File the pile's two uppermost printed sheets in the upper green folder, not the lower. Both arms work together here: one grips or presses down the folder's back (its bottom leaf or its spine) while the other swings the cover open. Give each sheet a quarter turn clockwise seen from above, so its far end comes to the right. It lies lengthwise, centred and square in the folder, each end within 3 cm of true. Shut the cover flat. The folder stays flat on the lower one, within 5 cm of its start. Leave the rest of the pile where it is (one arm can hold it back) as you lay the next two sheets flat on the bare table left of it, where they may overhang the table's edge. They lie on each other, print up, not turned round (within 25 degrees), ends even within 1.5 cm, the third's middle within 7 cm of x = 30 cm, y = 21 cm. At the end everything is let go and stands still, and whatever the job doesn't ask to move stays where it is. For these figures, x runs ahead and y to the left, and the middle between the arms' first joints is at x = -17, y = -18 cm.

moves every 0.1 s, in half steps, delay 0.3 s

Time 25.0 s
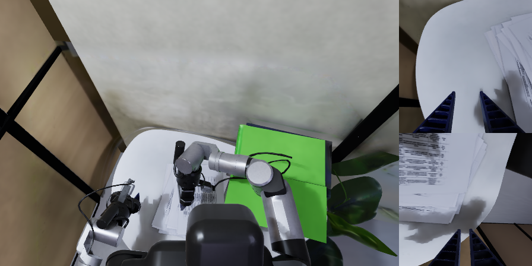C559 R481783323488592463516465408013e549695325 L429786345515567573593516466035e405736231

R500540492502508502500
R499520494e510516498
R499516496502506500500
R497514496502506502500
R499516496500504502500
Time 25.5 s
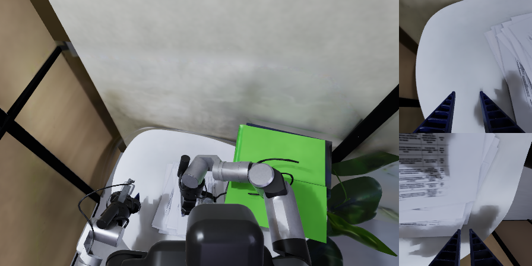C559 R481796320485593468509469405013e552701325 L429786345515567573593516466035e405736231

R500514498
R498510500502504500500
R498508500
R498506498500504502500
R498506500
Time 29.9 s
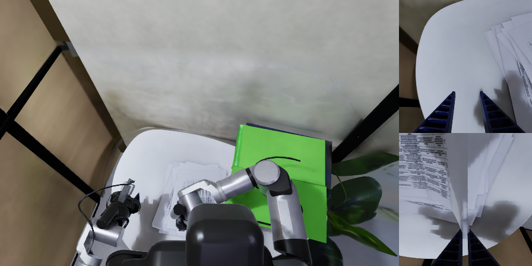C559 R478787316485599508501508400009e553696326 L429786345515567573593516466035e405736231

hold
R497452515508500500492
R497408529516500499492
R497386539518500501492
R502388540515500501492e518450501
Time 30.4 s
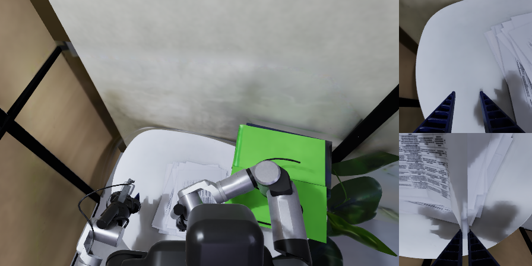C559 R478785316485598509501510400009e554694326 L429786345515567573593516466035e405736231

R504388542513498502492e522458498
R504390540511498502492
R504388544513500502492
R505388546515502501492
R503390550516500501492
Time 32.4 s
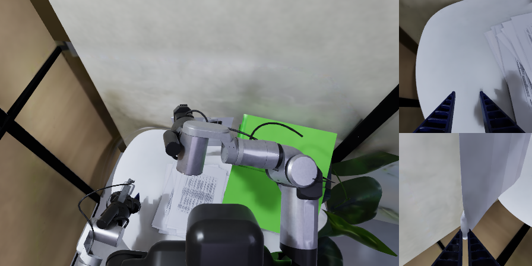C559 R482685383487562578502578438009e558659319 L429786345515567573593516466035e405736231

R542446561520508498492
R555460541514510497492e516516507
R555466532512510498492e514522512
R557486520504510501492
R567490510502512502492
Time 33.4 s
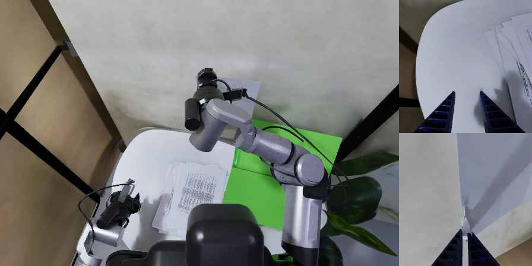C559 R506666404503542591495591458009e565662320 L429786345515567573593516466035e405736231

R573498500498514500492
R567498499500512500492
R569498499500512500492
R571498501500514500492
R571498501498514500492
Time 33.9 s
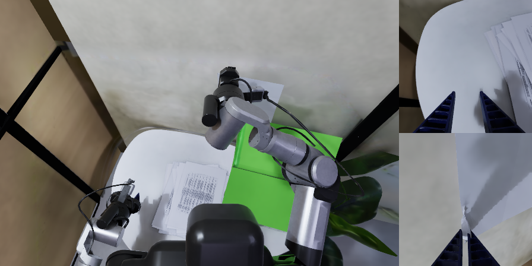C559 R525665404513542590491591459009e573663320 L429786345515567573593516466035e405736231

R569498501498512500492
R571496501500514500492
R571498499500514500492
R571498499500514502492e535488481
R573500498498514502492e535486479
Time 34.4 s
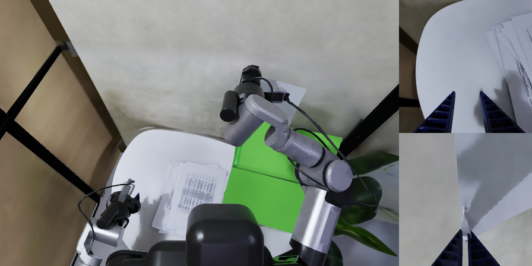C559 R543664404524543587485590460009e582663317 L429786345515567573593516466035e405736231

R569494499500512500492
R569494497498514500492
R572500494498516502492
R570502495498516502492
R570502491498516502492
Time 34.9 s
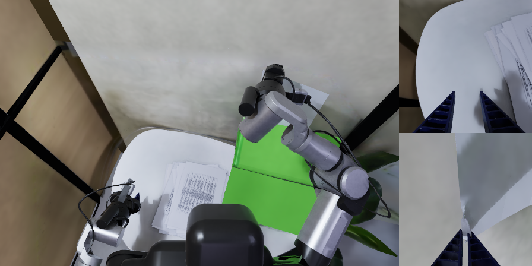C559 R561663404534544583479590461009e590662313 L429786345515567573593516466035e405736231

R573500488497516505492
R573502488497516507492e526488477
R571502487499518506492e524488477
R570498485499518506492
R568500483497518507492
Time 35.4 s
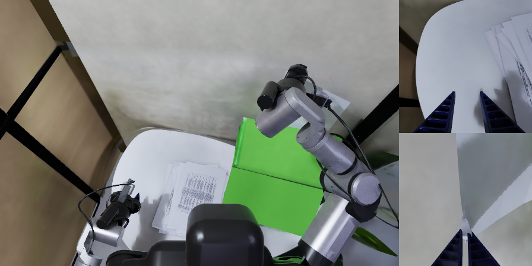C559 R579663401543547577470588463009e596661310 L429786345515567573593516466035e405736231

R570502481500518508492
R569502479500518510492
R569504479498518509492
R569504477498520511492
R570506474500520510492e520492476
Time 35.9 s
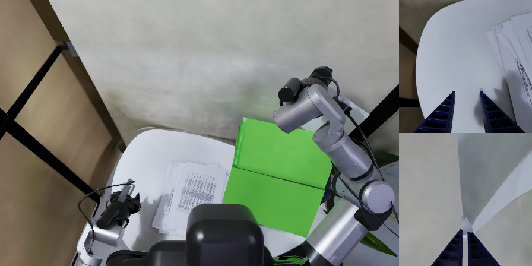C559 R597663397552550569459586468009e601660305 L429786345515567573593516466035e405736231

R567506477500518510492e520490476
R567502477500518510492
R569502477502518510492
R567502477502518510492
R567506477500520512492
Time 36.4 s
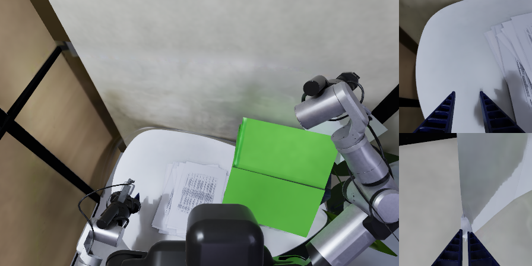C559 R614664391558556560447581475009e606659300 L429786345515567573593516466035e405736231

R569506477501520514492
R565508477502520512492
R523522494498516521492
R485534509496512531492
R455534519496508533492
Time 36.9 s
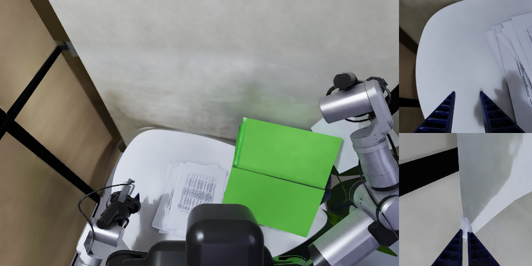C559 R631665385561561550436575487009e607659298 L429786345515567573593516466035e405736231

R447532520497504529492
R441530521497502525492
R445532519497504525492
R440536517497506525492
R446536514496508523492
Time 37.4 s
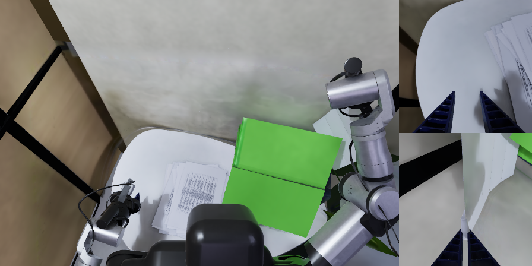C559 R622674389546577544418556489009e602659304 L429786345515567573593516466035e405736231

R447540512494510523492e474496515
R447546508495514525492e478498512
R460534506497514519492
R460540504496514519492
R454550503494516523492
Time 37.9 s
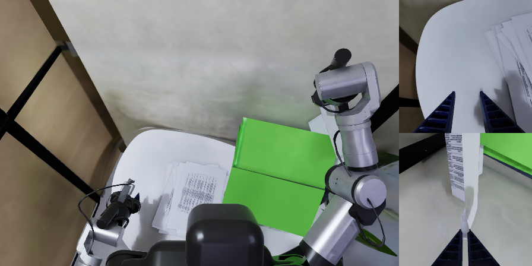C559 R607684393531587537406535495009e595659309 L429786345515567573593516466035e405736231

R460542502496512519492
R462542501497512519492
R450548505496514521492
R451546507496512519492e495508507
R449542508497510519492e495506505
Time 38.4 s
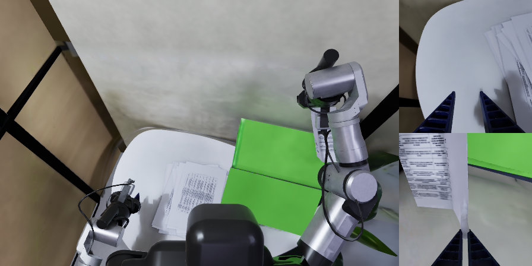C559 R596695394519593532402517507009e592662312 L429786345515567573593516466035e405736231

R453540509497510517492
R447544510495508517492
R446546514497506515492
R446546516498506513492
R448546516498504513492
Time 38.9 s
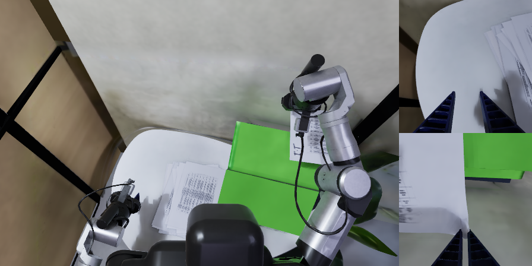C559 R582706396505596527401501517009e591666315 L429786345515567573593516466035e405736231

R450546516498502511492
R452550517498502511492
R450550518500502510492
R455552519500502508492
R452554517501500506492
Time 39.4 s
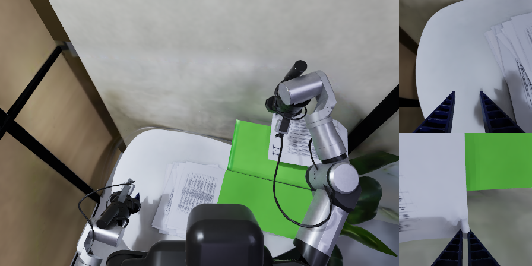C559 R569718400496596526403490520009e588671318 L429786345515567573593516466035e405736231

R457552518501502506492e487520509
R462556515
R466560515498502502492
R472558511
R485538507
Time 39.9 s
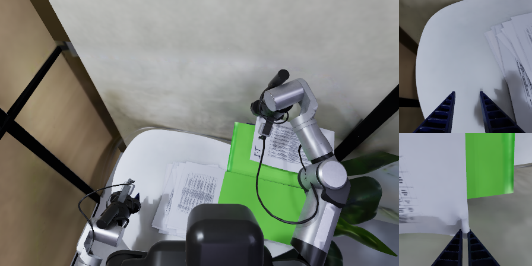C559 R557730405490596527404484522009e584677321 L429786345515567573593516466035e405736231

R493532503
R496534503
R496536499
R496528499500500498492
R496524499
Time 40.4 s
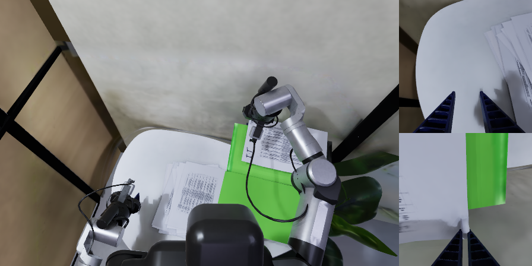C559 R553741407490596527404483523009e581682323 L429786345515567573593516466035e405736231

R496520499
R498516500500500498492
R496514501
R496514501
R500514500
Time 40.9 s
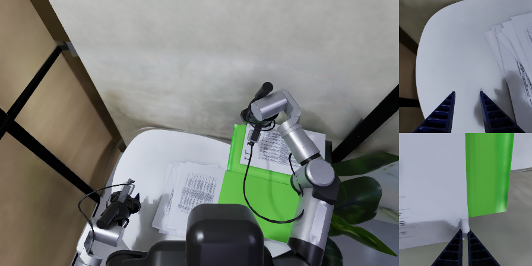C559 R552746407491596527404484523009e581685323 L429786345515567573593516466035e405736231

R500514500498502498492
R500510500
hold
hold
hold
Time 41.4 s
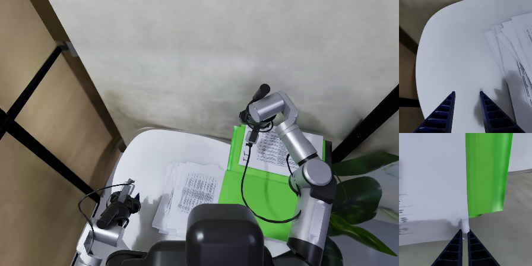C559 R551749407492596526404485524009e580686323 L429786345515567573593516466035e405736231

hold
hold
hold
hold
hold
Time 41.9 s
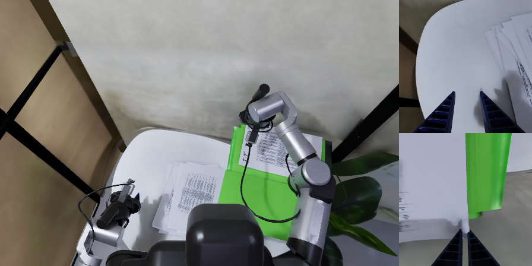C559 R552749408492596526404485524009e580686324 L429786345515567573593516466035e405736231

R488494490
R478488482
R483490487
R486498490
R488500488
R485502487
R492504491
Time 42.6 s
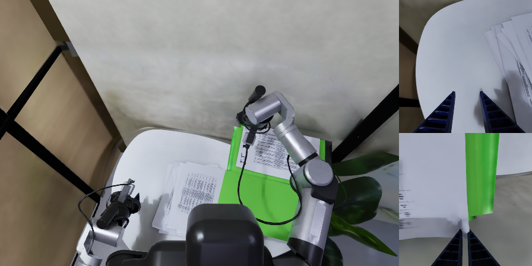C559 R548747405492596526404485524009e581685323 L429786345515567573593516466035e405736231

R494506491
R497508493
R495508493
R495508493
R494508491
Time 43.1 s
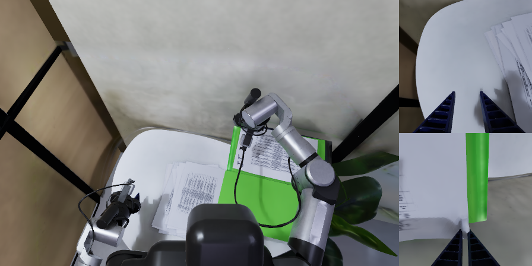C559 R545748403492596526404486523009e582685323 L429786345515567573593516466035e405736231

R497508493
R497506496
R500504500
hold
hold
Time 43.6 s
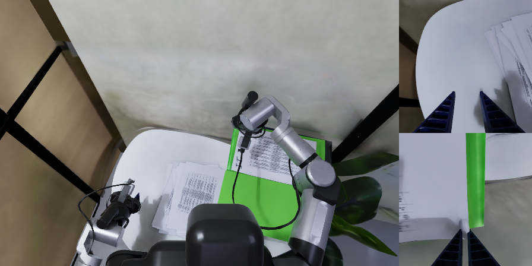C559 R544748401492596526404486523009e583685323 L429786345515567573593516466035e405736231

hold
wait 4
R500500500500500500514
R500500500500500500507
hold
hold
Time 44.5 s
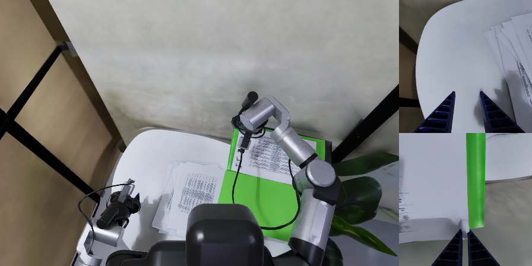C559 R544749401492596526404486524010e583686323 L429786345515567573593516466035e405736231

hold
hold
hold
R493472497495490493500
R487444494489480486500
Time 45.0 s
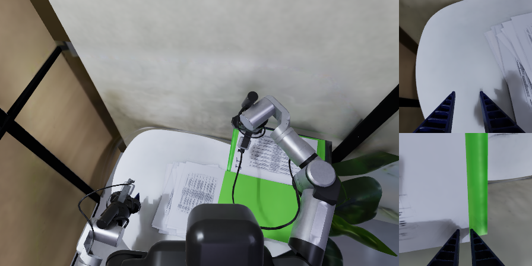C559 R544749401492596526404486524016e581685323 L429786345515567573593516466035e405736231

R466436484490474490500
R460454469489472494500
R451476458489470498500
R445486456492472501500
R444496450490472502500
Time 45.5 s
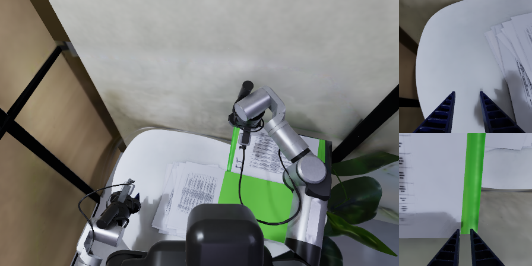C559 R539740397496599516400495506016e574680324 L429786345515567573593516466035e405736231

R444500450491472504500
R444500450491472504500
R448504449491472504500
R448504449490472502500
R448504449490472502500
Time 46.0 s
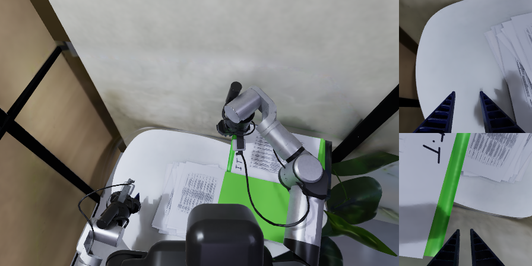C559 R525739385491599506402492482016e571680325 L429786345515567573593516466035e405736231

R444502450490474502500
R446500451490474502500
R446500449492472500500
R448500451492474500500e465488498
R446500449490474500500e461484497
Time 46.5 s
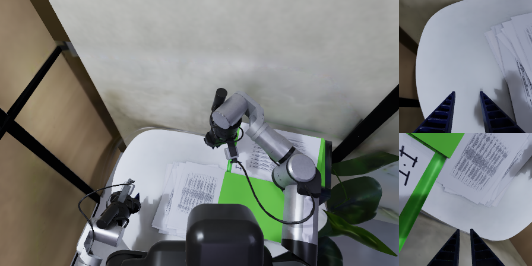C559 R512741372489599494410488459016e565681325 L429786345515567573593516466035e405736231

R451502456491476498500
R450502452491474498500
R450502450491474498500
R448504453491476498500
R448506453493476497500
